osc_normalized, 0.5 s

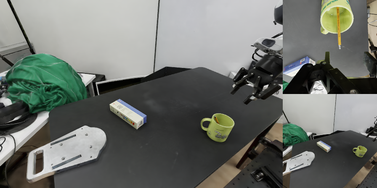R 302 -172 218, 16 47 -87, -94 33 1, 61. Camera 129 368 510, 71 -44 -55, -52 -85 2

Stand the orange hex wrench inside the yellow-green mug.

done
